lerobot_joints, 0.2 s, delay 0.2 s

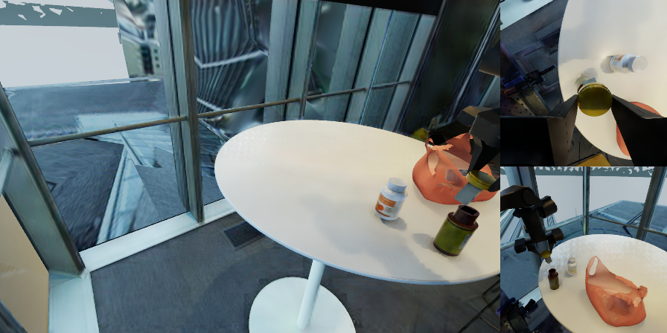R joints 5 108 117 -88 0 -59, 380 35 189, 18 2 -98, 89 -43 16, 35. Camera 293 563 395, 73 -46 -49, -52 -86 4
{"j1.pos": 5.4, "j2.pos": 108.5, "j3.pos": 117.0, "j4.pos": -87.8, "j5.pos": -0.1, "j6.pos": -59.5, "grip.pos": 41}

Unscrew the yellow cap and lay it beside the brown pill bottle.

{"j1.pos": 8.0, "j2.pos": 112.1, "j3.pos": 107.1, "j4.pos": -78.4, "j5.pos": -0.4, "j6.pos": -56.8, "grip.pos": 28}
